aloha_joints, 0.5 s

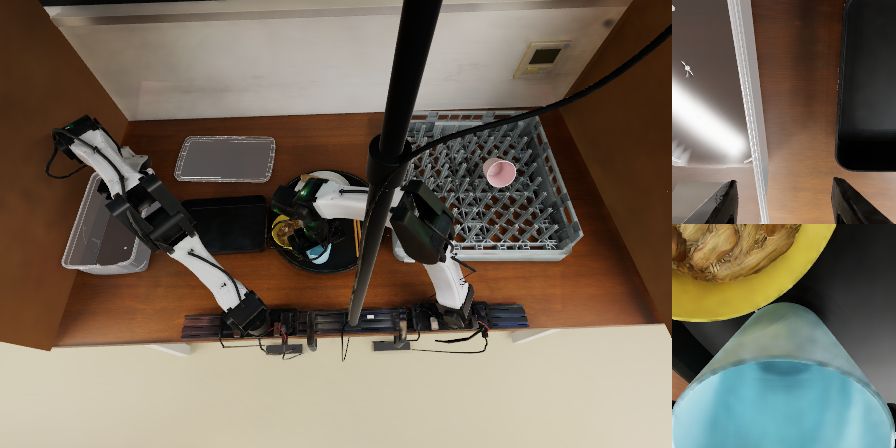R joints 61 118 91 -64 0 34, 190 91 78, -1 0 -100, 44 -90 -1, 93. L joints 44 124 123 -87 -5 44, 292 552 177, -2 9 -100, -2 -100 -9, 44. Camera -191 42 916, 47 0 -88, -3 -100 -2
[0.772, 2.156, 2.145, -1.517, -0.080, 0.774, 0.46, 1.058, 2.058, 1.596, -1.121, 0.005, 0.596, 0.99]

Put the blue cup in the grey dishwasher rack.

[0.344, 1.961, 1.862, -1.421, 0.116, 1.250, 0.47, 1.055, 2.080, 1.596, -1.115, 0.013, 0.595, 0.75]
